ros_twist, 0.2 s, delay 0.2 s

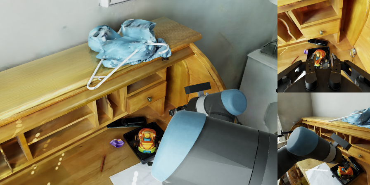R 574 -129 93, 71 24 -67, 16 -97 -17, 42. Camera -105 258 798, 74 -25 -62, -33 -95 0

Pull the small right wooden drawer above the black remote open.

twist: {linear: {x: 0.082, y: 0.017, z: -0.043}, angular: {x: -0.16, y: -0.34, z: 0.12}}
gripper: {position: 0.043}
